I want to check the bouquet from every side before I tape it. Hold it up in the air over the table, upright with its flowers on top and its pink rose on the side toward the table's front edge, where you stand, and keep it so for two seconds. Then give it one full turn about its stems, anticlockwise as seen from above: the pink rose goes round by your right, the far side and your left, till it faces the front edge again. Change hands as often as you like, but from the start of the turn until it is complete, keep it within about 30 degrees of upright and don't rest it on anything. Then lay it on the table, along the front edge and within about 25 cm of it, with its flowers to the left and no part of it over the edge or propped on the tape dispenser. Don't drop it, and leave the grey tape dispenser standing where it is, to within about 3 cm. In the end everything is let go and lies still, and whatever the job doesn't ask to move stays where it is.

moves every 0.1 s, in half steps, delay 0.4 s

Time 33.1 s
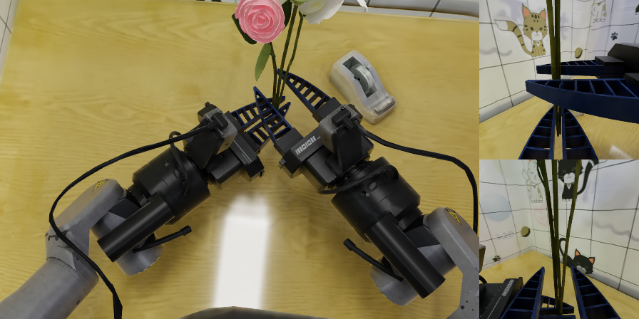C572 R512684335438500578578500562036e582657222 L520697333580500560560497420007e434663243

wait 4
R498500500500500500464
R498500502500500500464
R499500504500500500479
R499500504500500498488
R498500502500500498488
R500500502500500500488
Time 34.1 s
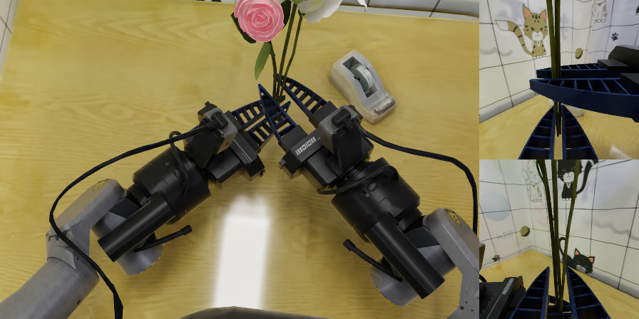C572 R513684335438500579579500562017e581657222 L520697334580500561561497420007e434663243

R502498498500496500490 L501498494500500500539
R501496492500492500490 L500496488500500500539
R500494480500484500490 L482498465500500502527
R501490471500478500490 L462498446500500502507
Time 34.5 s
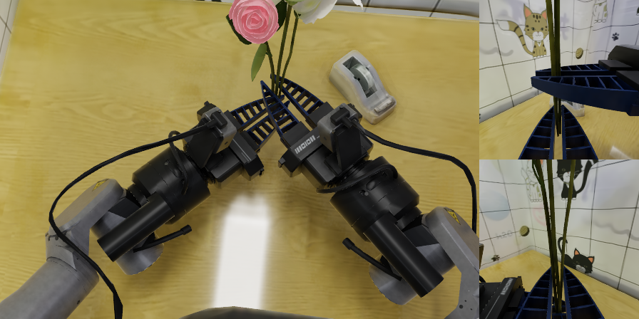C572 R512684335438500579579500562012e582657222 L520697334579500561561497421007e434663242

R505492473500478500490 L459502442
R503492471502478500490 L453498451498494502500
R503492469502478500490 L442494457498490502500
R505492471500480500490 L436494460498490502500
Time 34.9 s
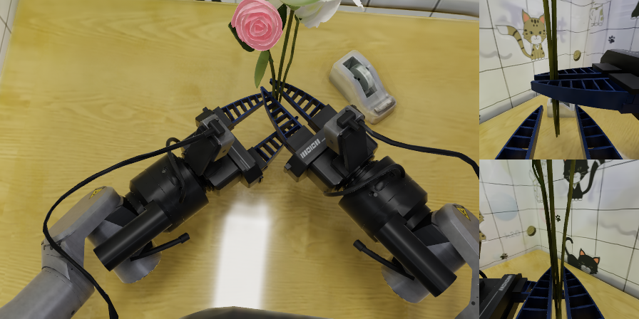C572 R512683332432500573573500568012e586654224 L519695329580499561560497420044e431663238

R504492467500478498490 L434496491498486502500
R503490459502476498490 L430494520500480502500
R504492463502476500490 L436492528500480502500
R500494465500478500490 L438492529498480500500
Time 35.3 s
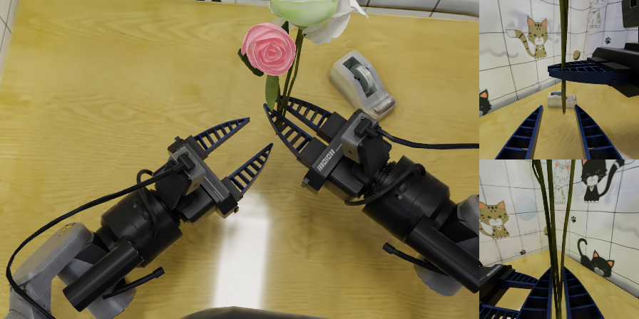C572 R513681325421499561561500579012e593649227 L509693319577499564564497423044e423662226

R498492468502480498490 L437490533500480500500
R498492466502480500490 L435492536500480502500
R498492466500482500490 L433492536500478502500
R498494466500482500490 L433490536500478502500
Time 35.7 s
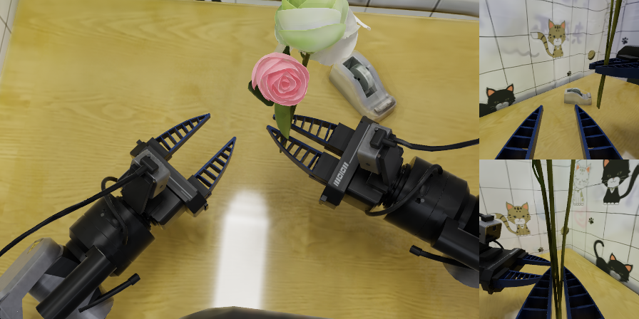C572 R513679317412498547547500588012e597645230 L496691322569500573573498431044e421661219

R496492464502480500490 L433492536500480500500
R495492460502478500490 L433492536500480500500
R496490456500476500490 L433492536500478502500
R497492458500476498490 L439492533500480502500
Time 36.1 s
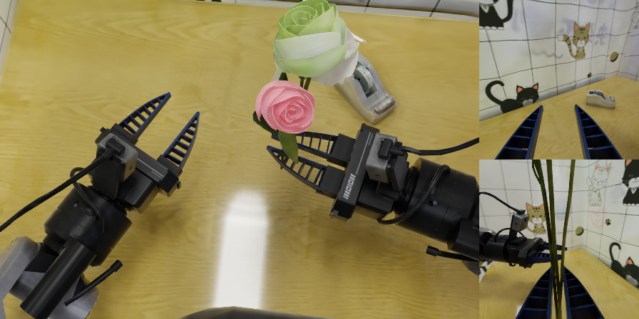C572 R513678310406498535535499594012e599642233 L483688330557500582582499443044e421661216

R495490458502476498490 L454494524500486500500
R495490460502478500490 L467496518498490500500
R498492466500480500490 L474498515498492500500
R497494474500486500490 L481498509500494500500
